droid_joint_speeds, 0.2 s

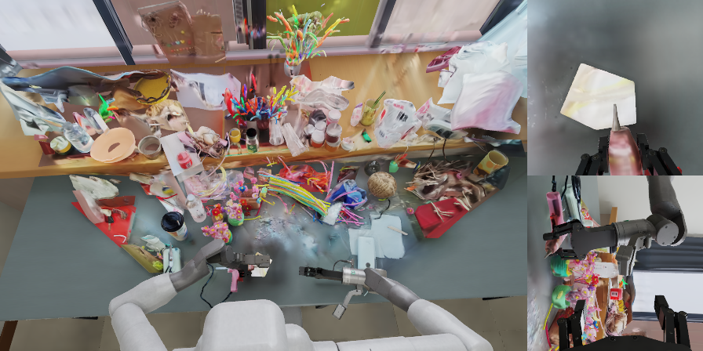R joints 13 83 -63 -101 -67 -31 -57, 259 -173 222, 20 98 -9, -3 10 99, 72. L joints -39 35 69 -106 3 54 -58, 308 18 67, -2 -36 -93, -100 7 0, 30. Camera 73 -28 1323, 46 -2 -89, -5 -100 0

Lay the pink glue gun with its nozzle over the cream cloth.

[0.00, 0.00, 0.00, 0.00, 0.00, 0.00, 0.00, 0.00, 0.01, 0.00, 0.00, 0.00, 0.01, 0.00, 0.00, 1.00]
